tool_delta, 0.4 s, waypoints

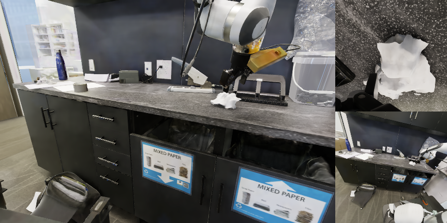R 271 120 666, 9 87 48, -86 31 -41, 88. Camera 223, 0 32 95, 100 -1 0

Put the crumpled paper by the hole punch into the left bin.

R488489605501494499500
